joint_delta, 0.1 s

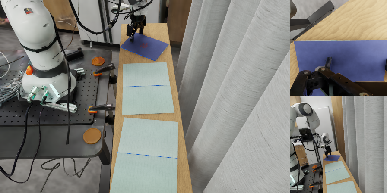R joints 32 26 13 -134 -17 154 94, 323 350 25, -7 -9 -99, 56 82 -11, 87. Camera 340 -615 748, 2 62 -79, 100 -3 0

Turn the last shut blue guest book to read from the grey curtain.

R496489499478483522479499
